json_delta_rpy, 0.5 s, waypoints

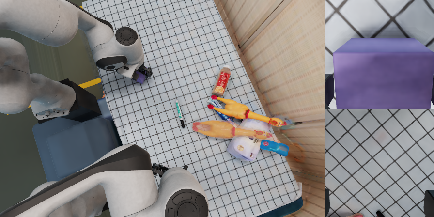R 384 -251 298, 0 0 -100, -69 72 0, 85. L 408 214 48, 0 0 -100, -69 72 0, 85. Camera 389 -134 936, 7 15 -99, 93 -38 1

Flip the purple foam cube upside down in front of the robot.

{"right": {"position": {"x": 0.0, "y": 0.4, "z": 0.0}}, "left": {"position": {"x": 0.3, "y": 1.7, "z": -0.4}, "rotation": {"roll": 0.0, "pitch": -0.1, "yaw": 0.3}}}
